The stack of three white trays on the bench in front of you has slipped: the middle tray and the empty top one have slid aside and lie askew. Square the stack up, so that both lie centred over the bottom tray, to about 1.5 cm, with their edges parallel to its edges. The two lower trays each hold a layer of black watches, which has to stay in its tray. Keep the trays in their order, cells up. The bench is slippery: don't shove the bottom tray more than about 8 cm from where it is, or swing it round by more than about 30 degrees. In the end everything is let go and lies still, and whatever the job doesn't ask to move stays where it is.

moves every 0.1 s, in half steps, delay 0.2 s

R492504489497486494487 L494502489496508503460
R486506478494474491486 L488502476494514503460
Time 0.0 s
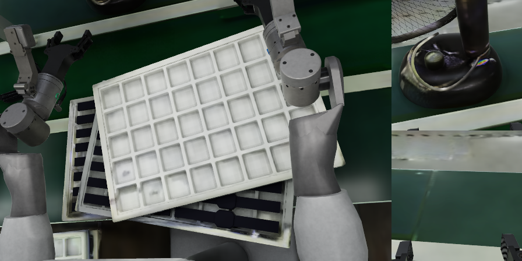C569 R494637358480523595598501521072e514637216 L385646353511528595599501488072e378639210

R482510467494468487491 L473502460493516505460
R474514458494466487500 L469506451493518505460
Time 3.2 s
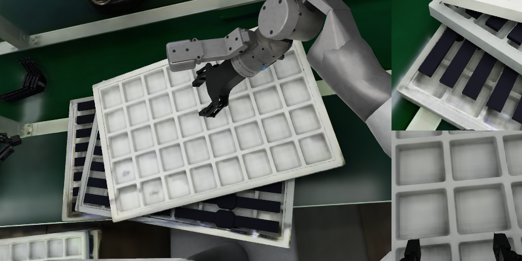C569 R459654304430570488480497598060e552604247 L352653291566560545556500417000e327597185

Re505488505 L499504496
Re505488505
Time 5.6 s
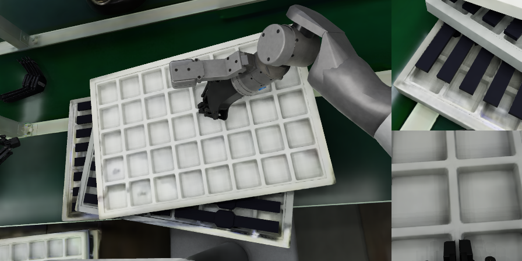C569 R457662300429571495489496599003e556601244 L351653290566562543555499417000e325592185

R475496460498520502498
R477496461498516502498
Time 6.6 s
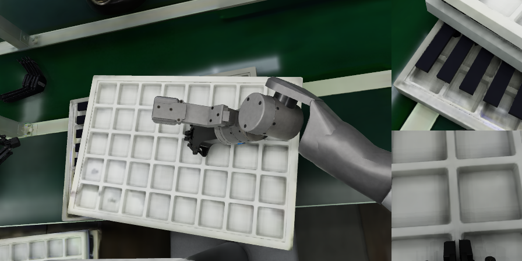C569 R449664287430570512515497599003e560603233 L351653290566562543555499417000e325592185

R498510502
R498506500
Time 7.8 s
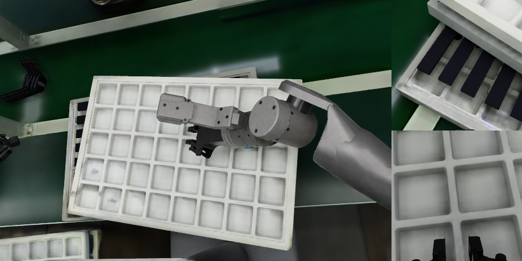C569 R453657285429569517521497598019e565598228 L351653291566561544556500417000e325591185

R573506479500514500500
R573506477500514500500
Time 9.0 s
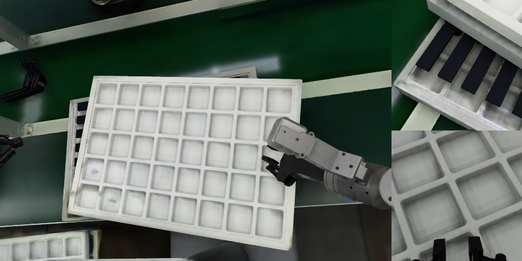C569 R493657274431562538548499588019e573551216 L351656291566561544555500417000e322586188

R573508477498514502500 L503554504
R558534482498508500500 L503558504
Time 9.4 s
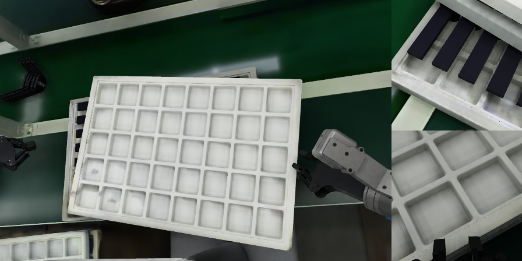C569 R505657270433560544555500583019e571545217 L352665291566561543555500416000e321584193

R516546497 L501538508
R506540501 L501528506
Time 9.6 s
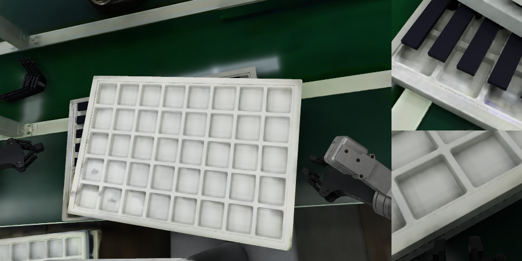C569 R510663269434561545556500583019e572548217 L352672291566562543554500416000e320585196

R501534504 L501522504
R503528504 L501518504
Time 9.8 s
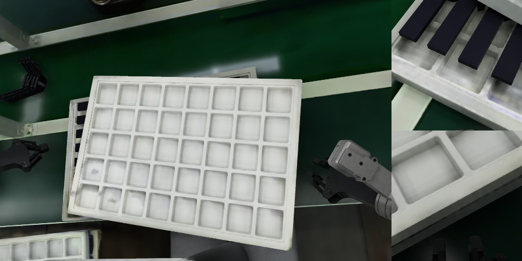C569 R511668268434561545556500583019e573553217 L352677292566562543554500416000e321590197

R502522502 L501514504
R502518502 L500512502
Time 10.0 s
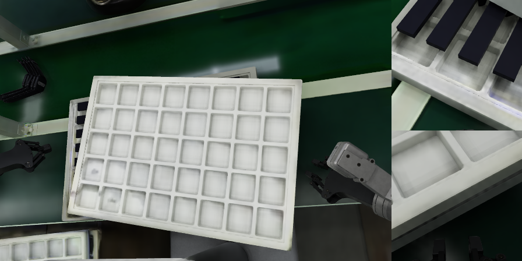C569 R511672269434561545556500583019e574557217 L352679292566562543554500416000e322592198

R500518502 L500510502
R502516502 L500510502
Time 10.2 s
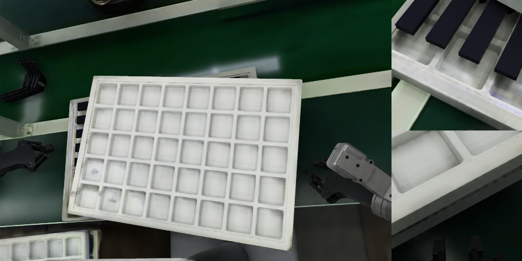C569 R511674269434561545556500583019e574559217 L353680292566562543555500416000e323594198

R502516502 L500510502
R502514502 L500510500
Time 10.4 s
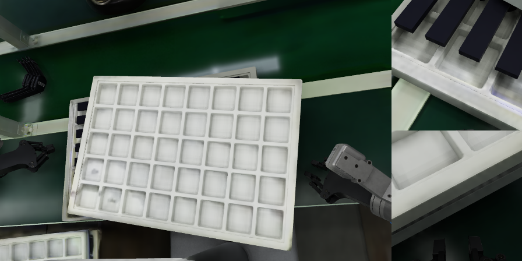C569 R511675269434561545556500583019e574561216 L353681292566562543555500416000e323595198

R500508502 L500506500
R502504502
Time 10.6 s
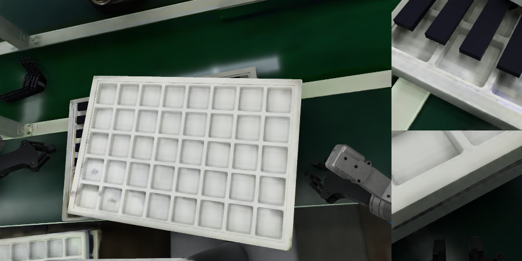C569 R511677269434561545556500583019e574562216 L353682292566562543555500416000e324596198

hold
hold
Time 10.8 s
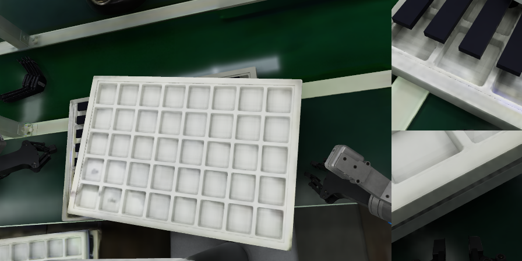C569 R511677269434561545557500583019e574563216 L353683292566562543555500416000e324597198

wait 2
R491514504500500498481 L508512499500502502500
R479526508500502498481 L518524499
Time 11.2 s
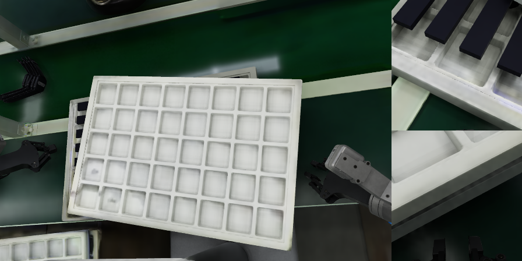C569 R511677269434561545556500583019e574563216 L353683292566561543555500416000e324597198

R471516509500502500490 L523518502
R469502510 L521508502
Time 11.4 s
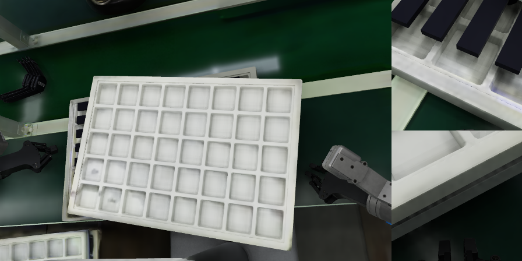C569 R510679269435562544556500583005e574565216 L354685292566562542554500416000e324597198

R471492509 L513502504
R473488507 L511500502
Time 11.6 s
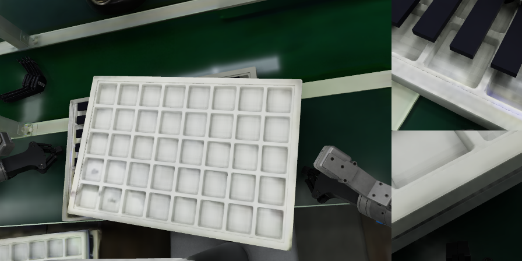C569 R508681269435562544557500582000e574567215 L355686292566562542554500416000e325599198

R483476505 L506500501
R486464502 L504498501
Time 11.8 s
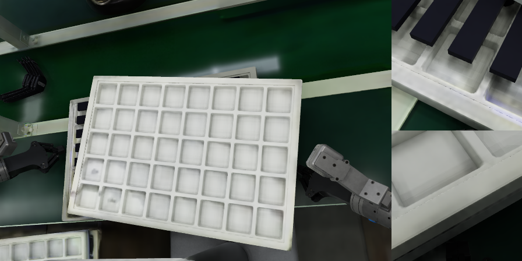C569 R505680270436562545557500582000e574568215 L357687292566562542554500416000e325599198

R465468506
R443480510
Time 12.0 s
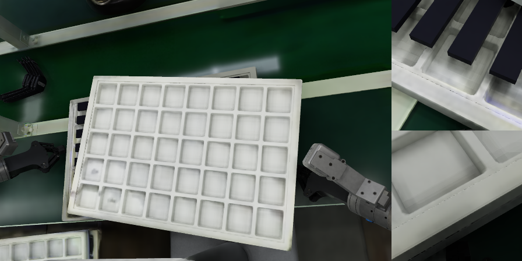C569 R505679270437563544557500582000e574566216 L357687292566562543554501416000e325599198

R426480515505498507500
R416474519506498509500
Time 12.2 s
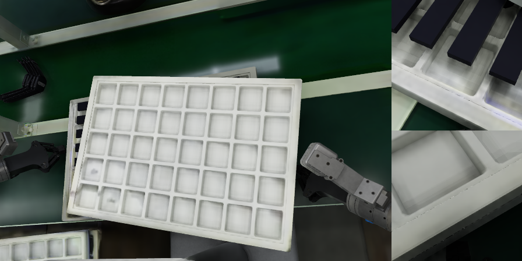C569 R504679269439566544558500582000e574565216 L357687292566562543554501416000e325599198

R420476518505498507500
R424476518505498507500
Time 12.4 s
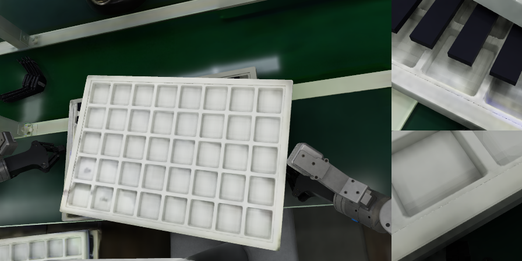C569 R498679270438565544558499582000e574568215 L357687292566562543554501416000e325599198

R500500500500500500500 L500500500
R500500500500500500500
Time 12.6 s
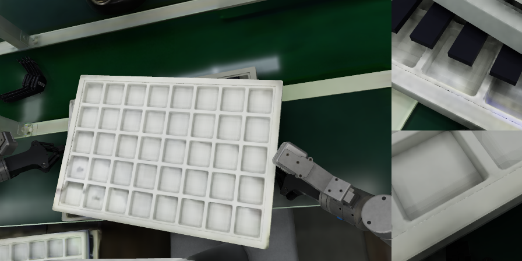C569 R494680271439566544558499582000e574571215 L357687292566562543554501416000e325599198

R498492500
R500494500
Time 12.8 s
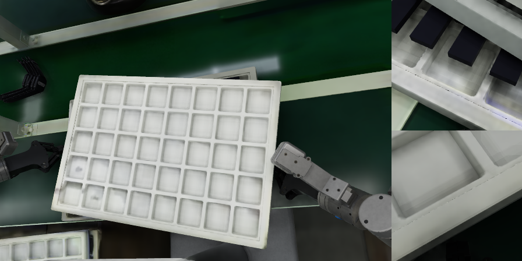C569 R494681271440567544558498582000e574572215 L357687292566562543554501416000e325599198

R504498501
hold
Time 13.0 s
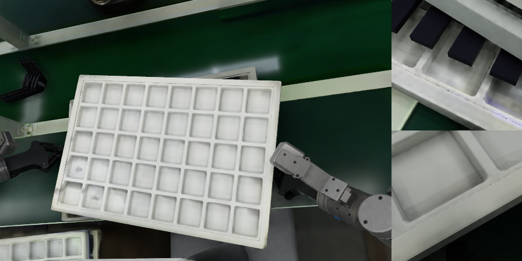C569 R493680271439566544558499582000e574571215 L357687292566562543554501416000e325599198

hold
hold
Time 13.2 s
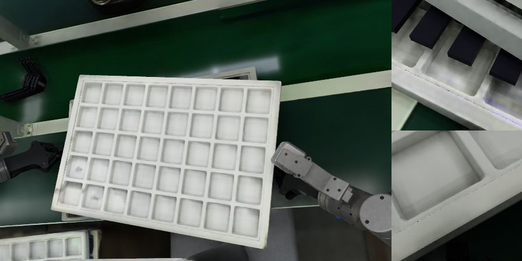C569 R494680271439566544558499582000e574571215 L357687292566562543554501416000e325599198

hold
R512492520503500506500 L502500500
R522484543504498511500 L504500499498498498500
R522478567505498507500 L504500499
R514478577 L504498501
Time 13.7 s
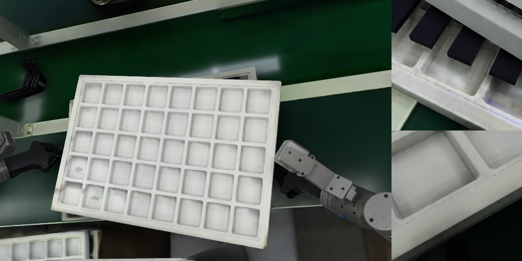C569 R494679271438565544557500582000e574571215 L357687292566562543554501416000e325599198

R502484548 L504498501
R490490526 L504498501
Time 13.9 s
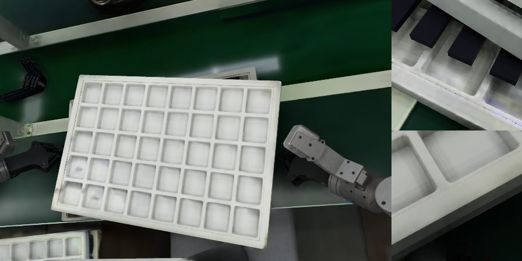C569 R497677279435562544557501582000e574571216 L357687292566562542555500416000e325599198

R478496514 L504498501
R468492514 L504498501
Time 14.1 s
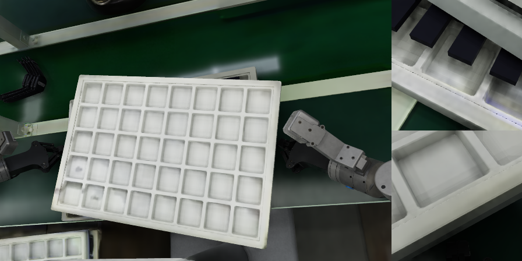C569 R497675283435562545557500582000e574572216 L357687292566562542555500416000e325599198

R463490511 L504498501
R500500500500500500500 L500500500
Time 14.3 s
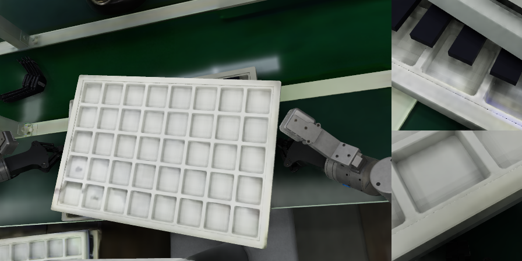C569 R497676284436563544557500582000e574573216 L357687292566562542555499416000e325599198

R500500500
hold
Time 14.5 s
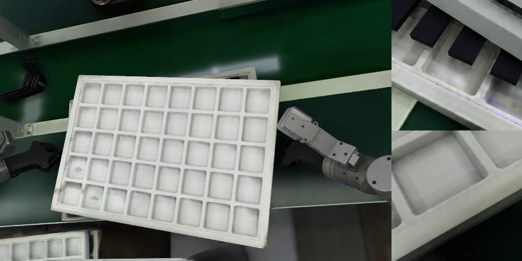C569 R496676285437564545558499582000e574573216 L357687292565562543555499416000e325599198

R496502501
hold
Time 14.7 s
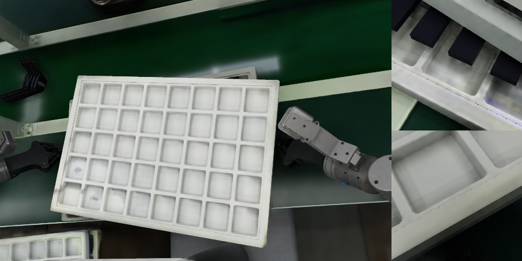C569 R496676285436563545557500582000e574573216 L357687292566562543555500416000e325599198

hold
hold
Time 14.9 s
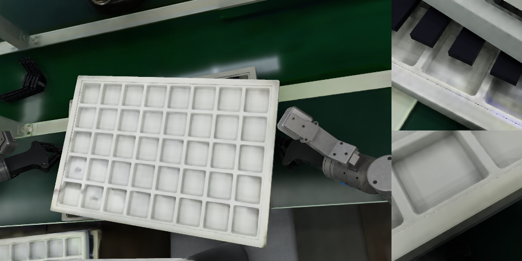C569 R496676285436563545557500582000e574574216 L357687292566562543555500416000e325599198

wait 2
R511500506 L493482483
R522502512502500502500 L486464468
R525502526 L495466446
R520502535 L498480431
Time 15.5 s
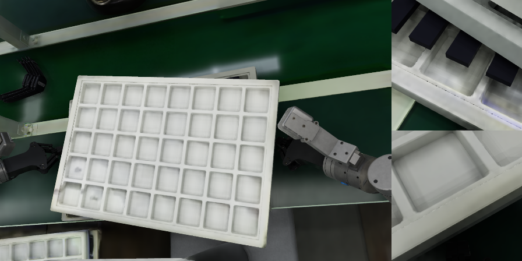C569 R497676285436563544557500582000e574574216 L357684291566561543555499416000e324596197

R515498540 L505488426
R513500540 L506492428
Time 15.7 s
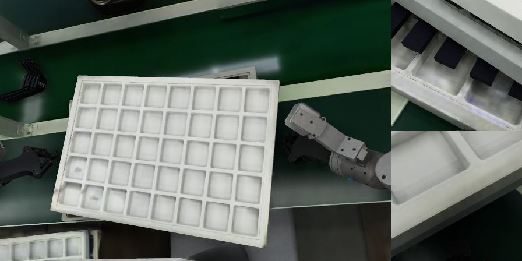C569 R499677288436563544557500582000e574574216 L357680286567561544555500416000e322589194

R511500537 L507496434
R506498532 L504500442
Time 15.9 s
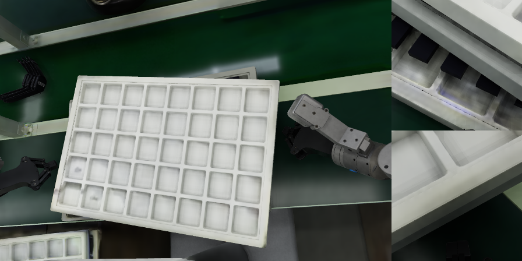C569 R500677291436562545557500582000e573576217 L358679279567561543554500416000e321583191

R505498528 L503498457
R503498518 L500498476
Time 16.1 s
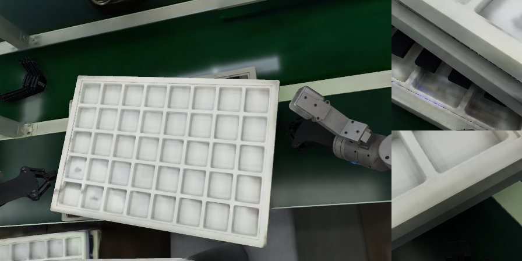C569 R501677294436562545557500582000e573578217 L359678272567562542554499416000e322581186

R504498513 L498500480
R504500511 L500502480
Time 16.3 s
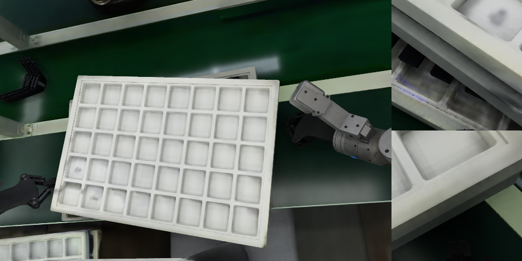C569 R501677296436562545557499582000e573579217 L360678269566561542554499416000e323581182

R504500513 L500502480
R502500512 L499502484e514510475
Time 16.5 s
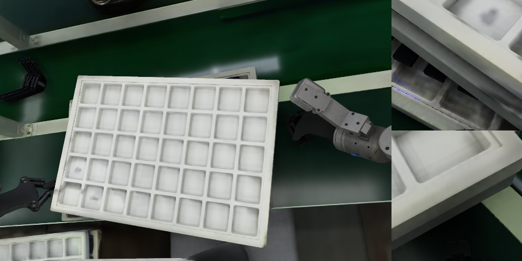C569 R502677297436562545557499582000e573579218 L361678267566561542554499416000e324581180

R502498510 L498502486e514512475
R502498510 L496500491
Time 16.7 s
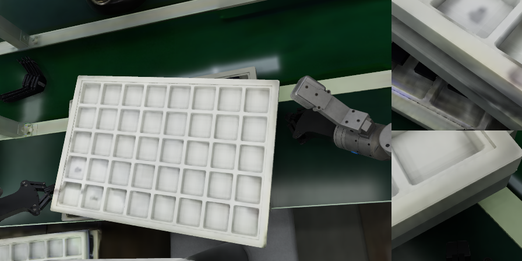C569 R502677298436562545557499582000e573580218 L361678265567561542554499416000e325581179

R504500509 L496500491
R503500508 L498502488
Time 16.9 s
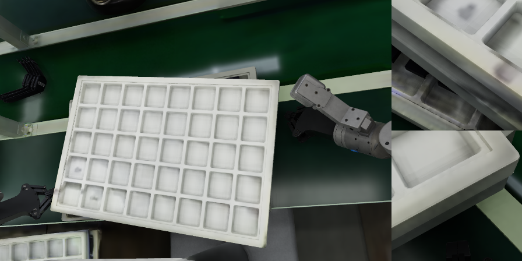C569 R502677299436562545557499582000e573581218 L362678263567561542554499416000e326582176

R501500506 L497502492
L494502499e505508493
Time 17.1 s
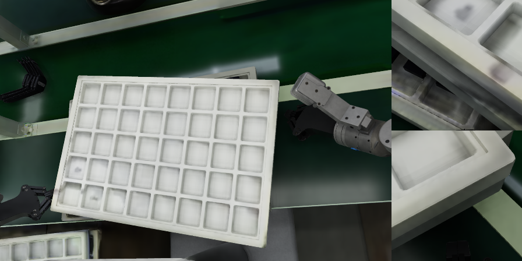C569 R502677300436562545557499582000e572581218 L362678262566561542554499416000e327582174

L492502501e505508495
L492502503
